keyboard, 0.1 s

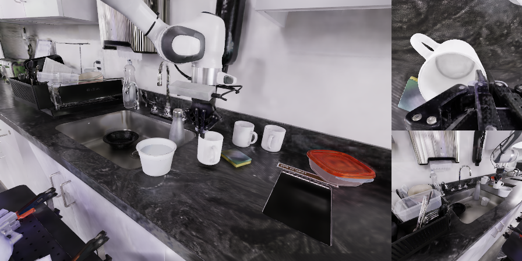R 37 254 578, 2 100 0, -83 2 56, 5. Camera 490, 3 38 92, 100 -8 0

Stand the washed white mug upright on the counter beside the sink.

> f2 w1 x5
